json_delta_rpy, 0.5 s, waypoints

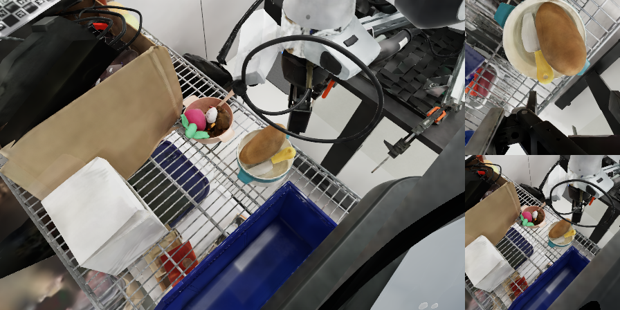R 600 -34 158, 1 6 -100, -73 -68 -5, 76. Camera 893 129 611, -30 -34 -89, -76 65 0

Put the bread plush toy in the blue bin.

{"arm": {"position": {"x": 22.9, "y": -16.6, "z": -17.8}, "rotation": {"roll": -2.1, "pitch": -1.4, "yaw": 12.9}, "grip": 0.85}}
